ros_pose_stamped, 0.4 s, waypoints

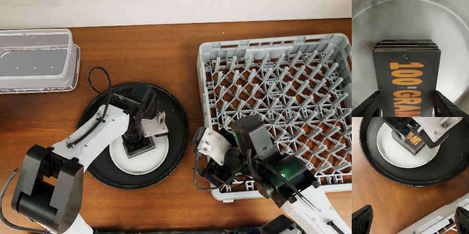R 201 -69 191, 30 60 -74, 89 -46 0, 78. L 285 117 52, -1 0 -100, -93 -36 1, 49. Camera 23 -7 900, 37 1 -93, -3 -100 -2
right_pose: {position: {x: 0.2009, y: -0.0688, z: 0.1912}, orientation: {x: -0.796, y: -0.486, z: -0.307, w: 0.189}}
right_gripper: {position: 0.0781}
left_pose: {position: {x: 0.2846, y: 0.1170, z: 0.0524}, orientation: {x: 0.826, y: -0.564, z: -0.005, w: 0.001}}
left_gripper: {position: 0.0489}

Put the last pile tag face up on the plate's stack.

right_pose: {position: {x: 0.2009, y: -0.0688, z: 0.1912}, orientation: {x: -0.796, y: -0.486, z: -0.306, w: 0.189}}
right_gripper: {position: 0.0779}
left_pose: {position: {x: 0.2847, y: 0.1174, z: 0.0557}, orientation: {x: 0.826, y: -0.564, z: -0.002, w: 0.000}}
left_gripper: {position: 0.0461}
